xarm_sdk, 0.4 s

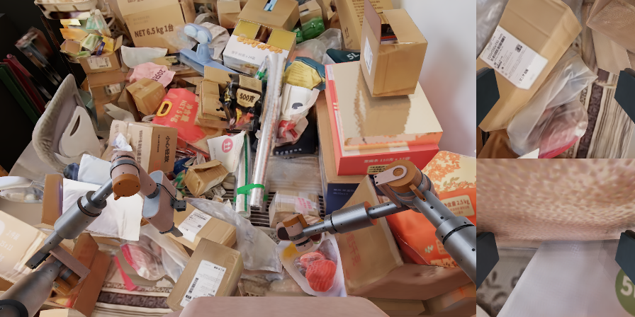R 558 -161 76, 64 -7 -76, -6 -100 4, 78. L 440 226 313, 3 -25 -97, -100 -9 0, 78. Camera 8 24 1074, 67 3 -74, 1 -100 -2
right.set_servo_cartesian([558.2, -161.2, 75.9, 176.6, -40.3, -1.0])
right.set_gripper_position(850)
left.set_servo_cartesian([440.0, 226.0, 313.1, -179.9, -14.8, -84.7])
left.set_gripper_position(850)

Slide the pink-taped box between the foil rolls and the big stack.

right.set_servo_cartesian([594.1, -165.6, 75.7, 171.3, -40.1, 2.3])
